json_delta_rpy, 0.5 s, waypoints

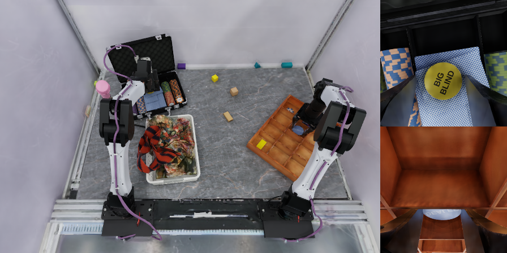R 355 -432 28, -1 1 -100, -67 -74 0, 48. L 577 273 58, 69 12 -72, 15 -99 -1, 63. Camera -155 38 960, 49 3 -87, 1 -100 -2

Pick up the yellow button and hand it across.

{"right": {"grip": 0.72}, "left": {"position": {"x": -0.8, "y": -0.6, "z": -0.8}, "rotation": {"roll": 0.1, "pitch": 0.2, "yaw": 0.0}, "grip": 0.44}}
